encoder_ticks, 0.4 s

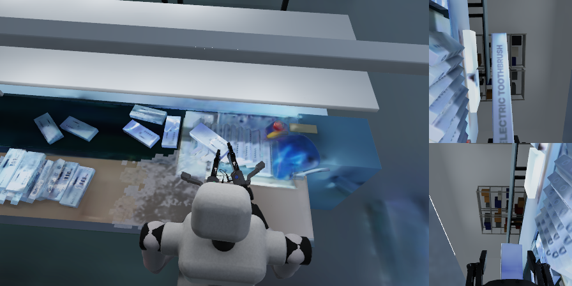R joints -3 8 -29 -104 93 -12 -8, 510 -5 216, 94 35 0, 0 1 -100, 60. L joints 7 9 37 -109 -88 -32 9, 477 43 211, 99 -12 -1, 1 1 100, 29. Camera -182 27 1341, 54 3 -84, 8 -100 2
2011,2144,1716,861,3108,1909,1954,60,2128,2155,2475,805,1044,1683,2148,29

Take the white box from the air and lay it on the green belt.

1924,2204,1737,745,3119,1907,1937,61,2134,2190,2434,785,1015,1699,2167,0
